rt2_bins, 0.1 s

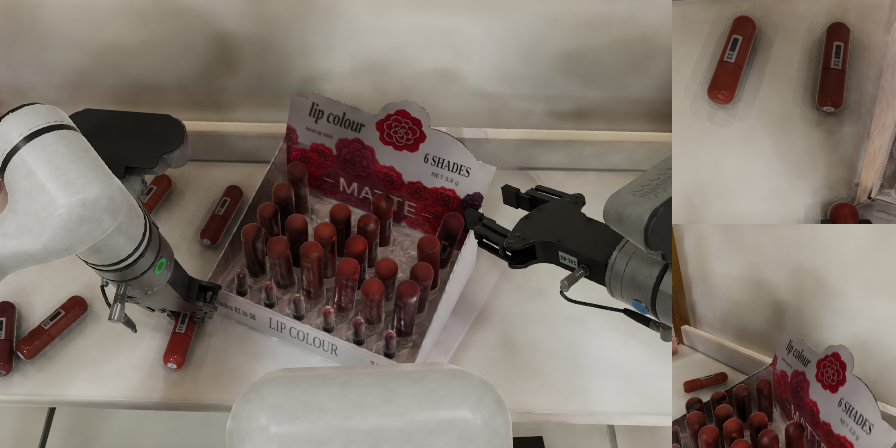R 425 -107 116, 70 62 -37, 66 -75 -1, 41. L 391 177 -2, 33 -9 -94, -13 -99 5, 21. Camera -105 16 722, 64 2 -77, 4 -100 0

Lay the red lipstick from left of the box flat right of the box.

0 127 129 129 130 132 126 83 127 127 130 128 129 128 205
